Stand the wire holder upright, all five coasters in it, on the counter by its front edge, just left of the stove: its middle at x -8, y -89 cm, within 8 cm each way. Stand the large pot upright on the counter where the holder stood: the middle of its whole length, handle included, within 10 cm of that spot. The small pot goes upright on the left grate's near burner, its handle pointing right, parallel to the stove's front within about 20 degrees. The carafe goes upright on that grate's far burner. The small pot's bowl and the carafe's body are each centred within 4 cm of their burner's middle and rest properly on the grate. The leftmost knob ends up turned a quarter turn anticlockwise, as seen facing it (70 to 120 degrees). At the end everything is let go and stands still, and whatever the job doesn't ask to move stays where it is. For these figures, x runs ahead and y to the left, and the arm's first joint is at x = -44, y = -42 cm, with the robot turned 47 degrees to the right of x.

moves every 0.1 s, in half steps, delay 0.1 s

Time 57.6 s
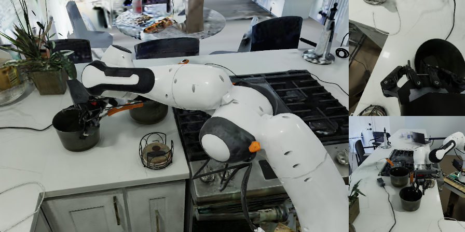C538 R416671443450585483455491589039e537602374

R501502496501496504460
R501502496501498504464
R501500496499500504474
R503498497499500502485
R505496497500500500494
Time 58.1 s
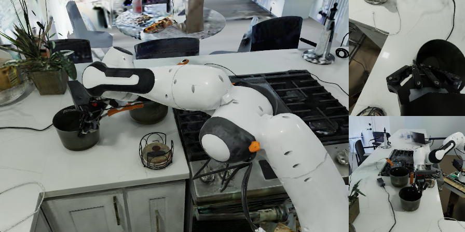C538 R415672443449584483454490588005e537602374

R505496495500500500495
R505496497500500500495
R503496497
R502496499
R501496498
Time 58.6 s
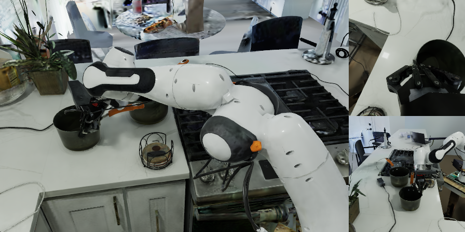C538 R416672443449584483454490588005e538601374

hold
R500496500
R499496502
R499496502
R499496502
R499496502
R499496502
R499496502
R499496502
R498496501
R498496501
R498496501
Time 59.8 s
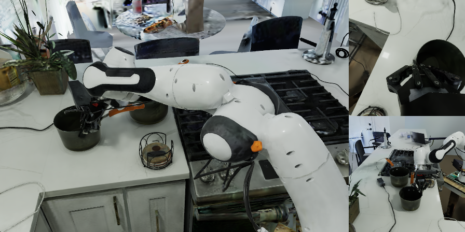C538 R416672443449584483454490588005e538601374

R498496501
R498496501
R502464501
R504430501
R528396503
R553376503
R581370505497498497495
R602376504
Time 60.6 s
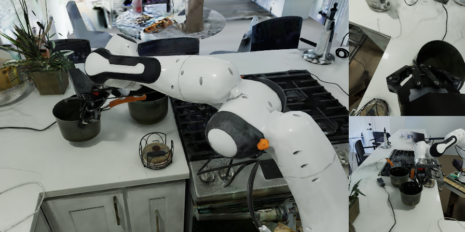C538 R419658444447583484454488588005e541596372

R615386503498498493495
R620394500498498493495
R625404497500496494495
R627410496500494494495
R623432497502494494495
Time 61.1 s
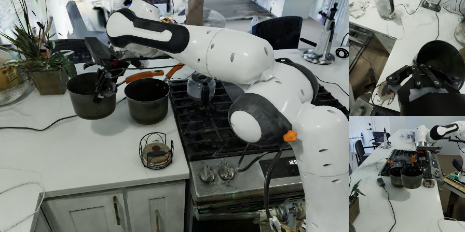C538 R437634446447583482454489588005e553585369

R616450497502494494495
R610466497502494494495
R580486496502496494495
R580494496502496494495
R585498497502494494495
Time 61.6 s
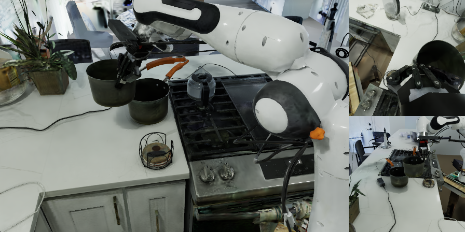C538 R455623447447582481453489587005e563577364

R598498498502494492495
R582498501503496495495
R587500500503496495495
R590502496503494495495
R600506497502494494495
